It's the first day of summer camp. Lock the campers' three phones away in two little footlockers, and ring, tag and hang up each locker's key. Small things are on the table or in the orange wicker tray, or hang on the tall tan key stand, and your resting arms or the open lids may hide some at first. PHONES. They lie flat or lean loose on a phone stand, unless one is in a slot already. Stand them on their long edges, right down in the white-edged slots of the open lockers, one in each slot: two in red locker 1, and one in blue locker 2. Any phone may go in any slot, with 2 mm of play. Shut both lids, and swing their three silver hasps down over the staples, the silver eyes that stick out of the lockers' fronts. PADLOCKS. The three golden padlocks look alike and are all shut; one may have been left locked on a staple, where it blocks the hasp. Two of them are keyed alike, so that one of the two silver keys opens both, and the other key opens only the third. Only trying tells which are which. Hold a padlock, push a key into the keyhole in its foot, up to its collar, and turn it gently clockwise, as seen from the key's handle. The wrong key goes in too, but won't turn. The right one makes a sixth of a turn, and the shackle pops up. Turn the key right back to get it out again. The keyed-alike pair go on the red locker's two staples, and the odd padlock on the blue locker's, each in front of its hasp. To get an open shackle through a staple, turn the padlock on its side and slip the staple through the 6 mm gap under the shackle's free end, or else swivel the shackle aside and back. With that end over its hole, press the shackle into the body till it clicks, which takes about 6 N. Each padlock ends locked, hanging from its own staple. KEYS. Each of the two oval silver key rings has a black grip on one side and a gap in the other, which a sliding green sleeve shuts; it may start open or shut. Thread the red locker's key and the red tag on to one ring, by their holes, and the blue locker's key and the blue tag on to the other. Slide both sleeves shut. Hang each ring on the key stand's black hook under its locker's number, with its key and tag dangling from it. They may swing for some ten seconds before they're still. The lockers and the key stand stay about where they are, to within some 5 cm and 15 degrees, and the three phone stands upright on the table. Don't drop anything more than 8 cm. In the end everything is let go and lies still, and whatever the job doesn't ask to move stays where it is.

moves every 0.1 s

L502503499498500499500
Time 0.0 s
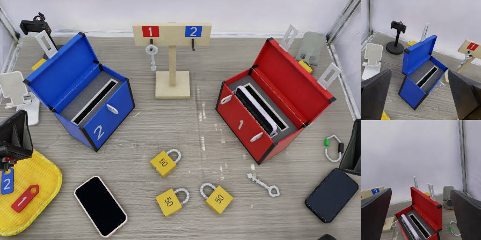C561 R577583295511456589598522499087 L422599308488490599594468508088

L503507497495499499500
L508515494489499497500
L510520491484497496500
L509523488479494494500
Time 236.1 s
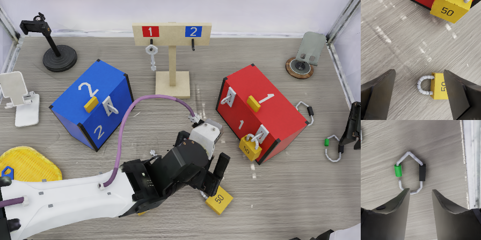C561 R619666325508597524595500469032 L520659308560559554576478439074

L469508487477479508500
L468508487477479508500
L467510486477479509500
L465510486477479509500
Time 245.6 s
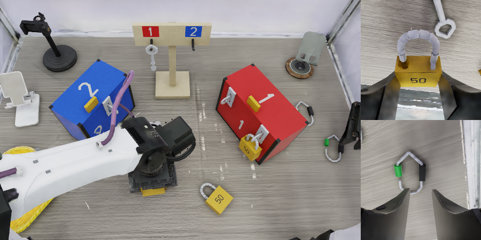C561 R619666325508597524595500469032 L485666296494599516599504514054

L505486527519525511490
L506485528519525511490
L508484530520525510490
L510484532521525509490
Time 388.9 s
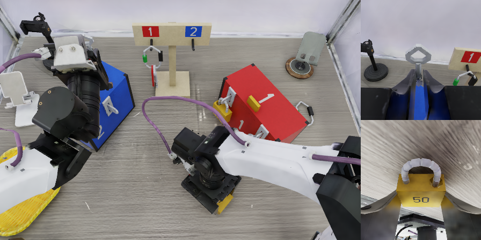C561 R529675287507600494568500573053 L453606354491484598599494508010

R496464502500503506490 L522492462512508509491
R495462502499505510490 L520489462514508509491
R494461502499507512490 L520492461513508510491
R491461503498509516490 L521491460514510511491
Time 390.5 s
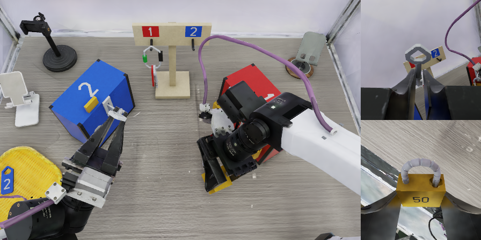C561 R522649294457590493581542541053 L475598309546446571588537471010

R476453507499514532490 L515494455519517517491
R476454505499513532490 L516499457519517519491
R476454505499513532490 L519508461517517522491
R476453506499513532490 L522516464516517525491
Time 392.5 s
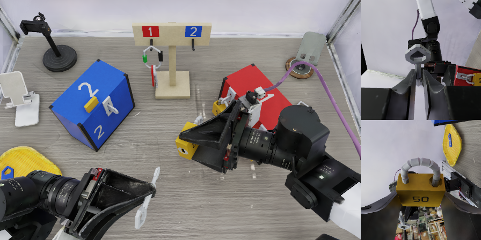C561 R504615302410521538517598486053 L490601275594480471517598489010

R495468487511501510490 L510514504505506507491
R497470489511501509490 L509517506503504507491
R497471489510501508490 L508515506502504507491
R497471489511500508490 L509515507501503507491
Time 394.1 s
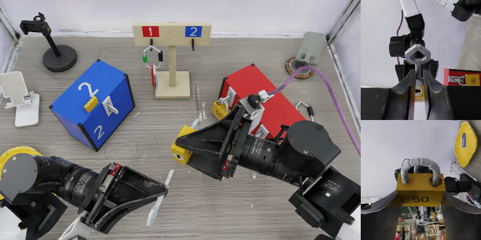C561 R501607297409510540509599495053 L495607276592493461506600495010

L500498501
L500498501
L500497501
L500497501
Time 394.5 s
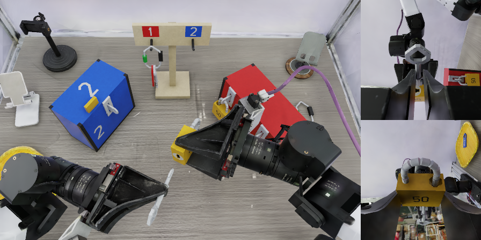C561 R501607297409509540508600495053 L495607276592493462506600495010

L500498500
hold
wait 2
L501499502
L502499505
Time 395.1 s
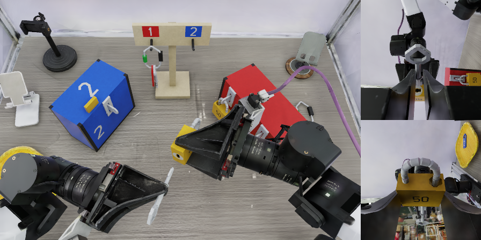C561 R501607297409509541508600495053 L495606277592492462507600496010

L503499507
L503499509
L503499508
L502497507
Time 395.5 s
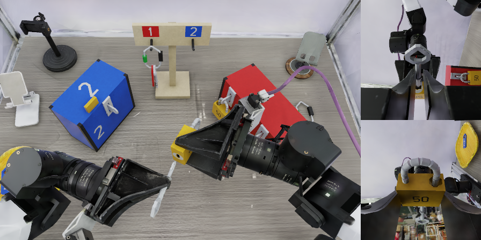C561 R501607297409509541508600495053 L496606280593492463507600496010

L502498504
hold
hold
L499501498
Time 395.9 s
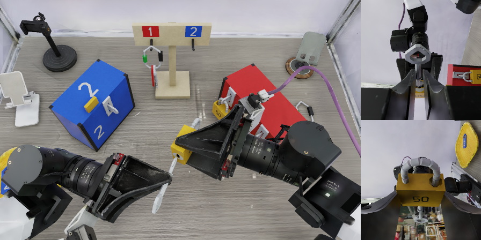C561 R501607297409509541508600495053 L497605281593492463508600497010

L499501498
L500501498
L500502499
hold
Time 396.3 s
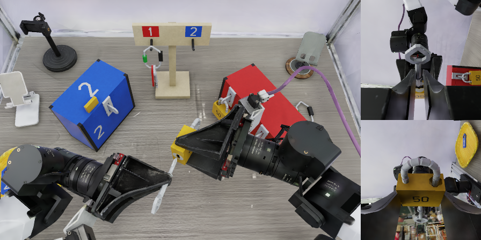C561 R501607297409510541508600495053 L496606280592492462507600496010

hold
hold
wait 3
R499500498500499500490
R497500495500498500490
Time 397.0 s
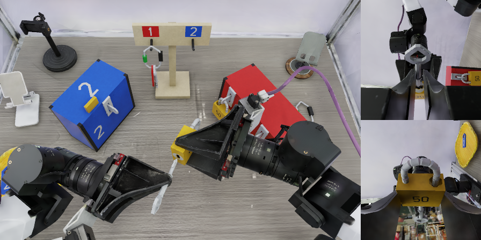C561 R501607297409510541509600495053 L496606280592492462507600496010

R496500493500497500490
R495500491500496500490
R496499494500497500490
R496499493500497500490
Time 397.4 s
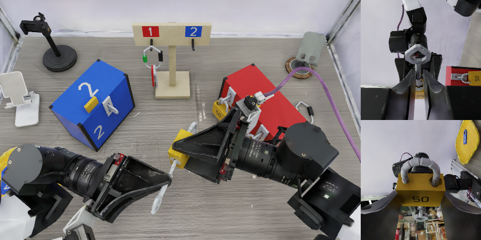C561 R500607295408510538509600495053 L496606280592492461507600496010

R495500492500496500490
R495500492500496500490
R495499490500495500490
R493499487500494500490
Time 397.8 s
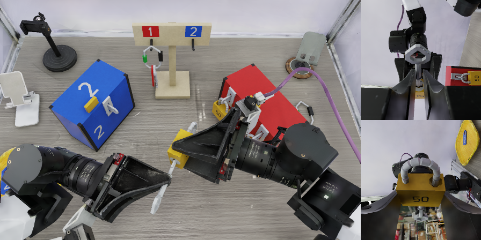C561 R500607295408510539509600495053 L496606280592493461506600496010

R493499487500494500490
R500500500500500500490
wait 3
R501500501500500500490
R503500504500501500490
R504500507500502500490
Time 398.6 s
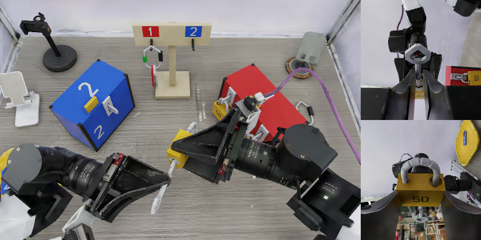C561 R500607295409510539509599495054 L496606280592493461506600496010

R505500507
R504500505
R503500504
R502500503
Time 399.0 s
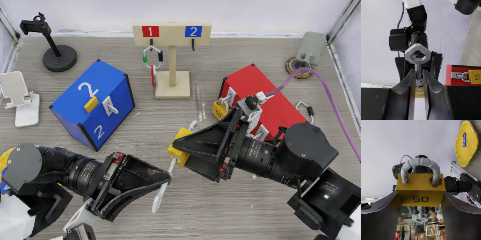C561 R500607296409510540509599495054 L496606281592492463507600496010

R502500502
R501500502
hold
L500500498
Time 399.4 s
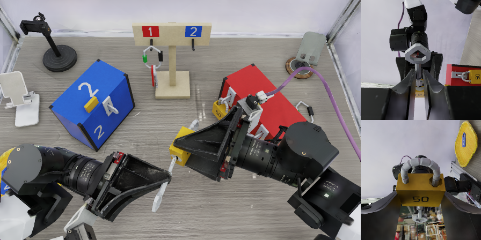C561 R501607296409510540509599495054 L496606281593492463507600496010

L500500498
L500500498
L500500498
hold
hold
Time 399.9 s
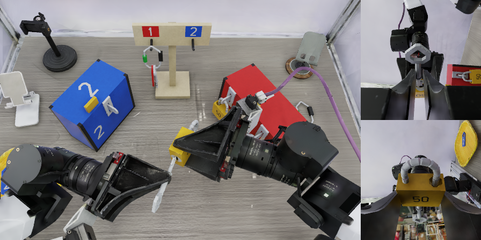C561 R501607296409510540509599495054 L496606281593492463507600497010

hold
hold
hold
hold
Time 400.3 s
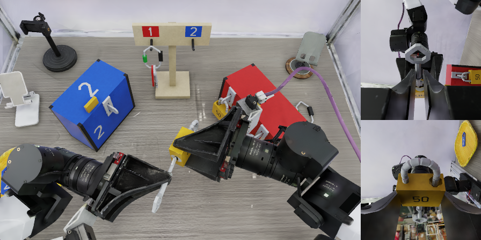C561 R501607296409510540509599495054 L496606281593492463507600496010

hold
L498501495
L496501491
L494502488
L494506487
R500499500 L494512488497499501491
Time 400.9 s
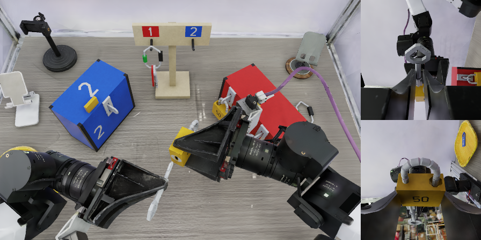C561 R501607296409510540509599495054 L495603278592491462509600500010

R499499499 L495515489495499502491
R498499496 L495515491495498502491
R496499493500498500490 L496513493495497502491
R495499490500497500490 L497512497495496502491
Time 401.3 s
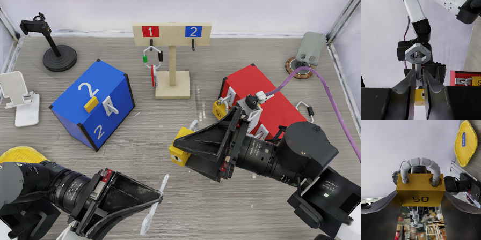C561 R501607296409510540509599495054 L493603272591491460510600500010

R494499489500497500490 L500513501495496502491
R494499488500496500490 L501514506495496503491
R494499488500496500490 L502514507495497503491
R494499489500497500490 L501513506495497502491
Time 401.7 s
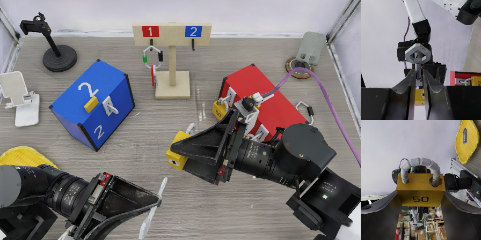C561 R499607294408510537509599495054 L492604271591491461509600499010

R494499488500496500490 L501512506496497502491
R494499489500497500490 L501510505496497501491
R496499491500497500490 L500504504
R497499493 L500502502
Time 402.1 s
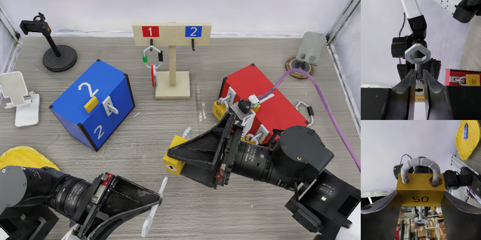C561 R498607292407510535509599495054 L493606272593491463508600496010

R498499495
R498499495 L500498499
R498499495 L500498499
R498499495
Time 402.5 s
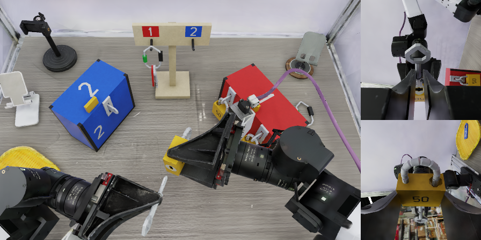C561 R498607292407510535509599495054 L493606273593491464509600496010

R498499495
R499499496
R499500498
hold
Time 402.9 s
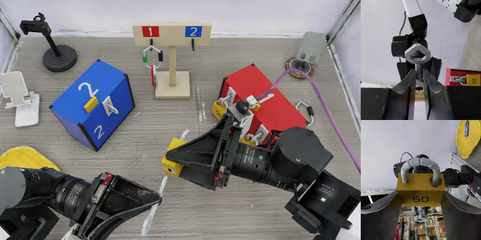C561 R497607291406510533509599495054 L493606273593491464509600496010

hold
L501501502
L502501505
L502501505
L501499502
L499496499
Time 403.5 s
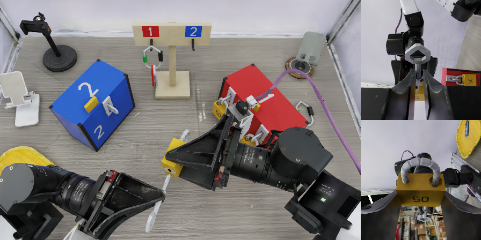C561 R497607291406510533509599495054 L494608274593491464507600493010

L499495498503501498491
L499495498503501499491
L499496498
L499497499
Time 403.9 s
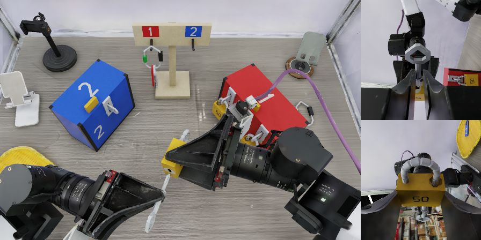C561 R497607291406510533509599495054 L494608274593491464508600495010

L499498499
L500498499
L500498500
L500498501
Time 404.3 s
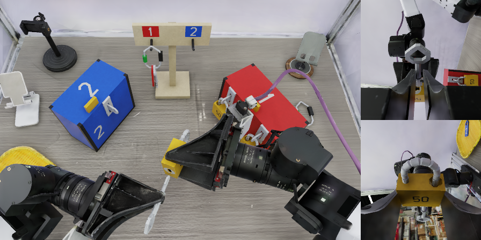C561 R497607290406510533509599495054 L494608273592491463507600495010

L500498501
hold
hold
hold
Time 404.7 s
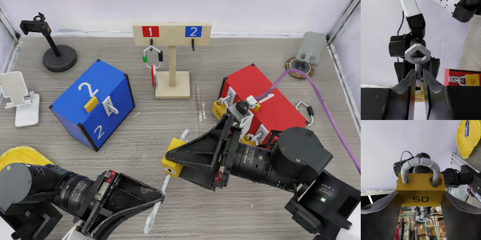C561 R497607291406511533510599495054 L494607274592491463508600496010

hold
L499499501
L498498501
L498498500
L499498499
L499498499
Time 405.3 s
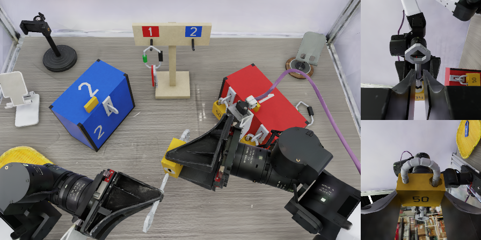C561 R497607291406510533509599495054 L493607274593491463508600497010

hold
hold
hold
R499500497
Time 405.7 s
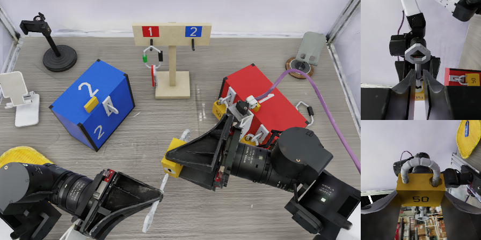C561 R497607291406510533509599495054 L493607274592492463507600496010

R498500495500499500490
R497500492500498500490
R496501492500497500490
R497502495
